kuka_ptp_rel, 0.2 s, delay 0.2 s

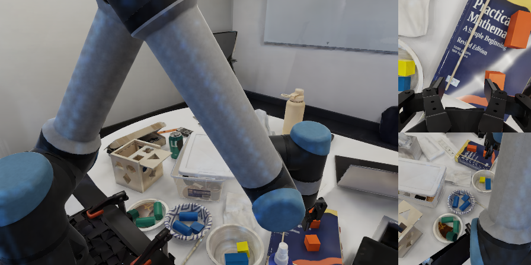R joints -228 -57 117 -153 -83 -93, 484 -289 121, 13 5 -99, 71 -70 6, 54. Camera -28 -458 641, 64 63 -44, 69 -72 -3

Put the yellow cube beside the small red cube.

PTP_REL {A1 -2.94, A2 -0.74, A3 8.66, A4 -9.17, A5 3.08, A6 -2.47}
GRIP(55.2)
